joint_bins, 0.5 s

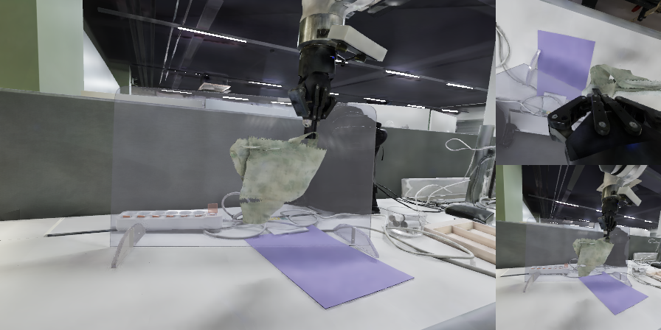R joints 1 -11 -3 -139 3 128 -17, 466 -12 305, 1 3 -100, -22 98 2, 1. Camera 40 309 282, 91 -39 -10, -39 -92 5

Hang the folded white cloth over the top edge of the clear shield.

125 132 128 189 128 70 164 0
